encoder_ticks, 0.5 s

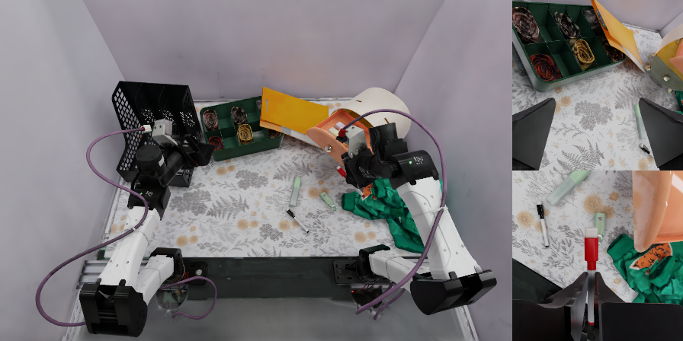R joints 12 62 73 -68 -12 -18, 218 -231 239, 48 31 -82, 57 -82 2, 8. L joints -4 51 39 0 20 -27, 320 211 258, 90 -39 -18, -26 -83 49, 90. Camera -185 24 955, 52 2 -86, 0 -100 -2
2190,2750,2877,1275,1908,1839,8,2001,2634,2496,2054,2273,1745,90

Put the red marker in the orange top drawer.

2017,3069,3239,1203,1665,1643,0,2001,2634,2496,2054,2273,1745,90
